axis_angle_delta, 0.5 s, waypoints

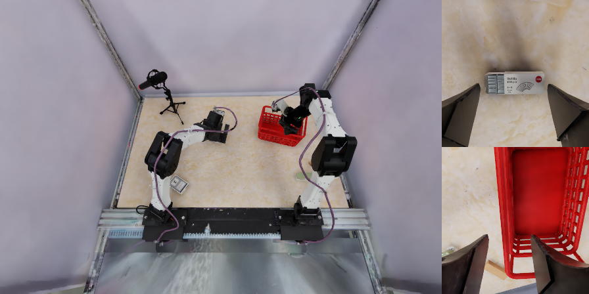R 394 -275 164, 17 43 -89, 94 -33 2, 55. L 425 77 39, 56 -18 -81, -30 -95 1, 87. Camera -159 18 973, 49 3 -87, 0 -100 -3

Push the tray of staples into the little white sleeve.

right position: 0.3 1.5 0.6; rotation: 0.34 0.15 0.93 2.9; gripper: 5.5
left rotation: -0.48 0.60 -0.64 0.1; gripper: 8.8
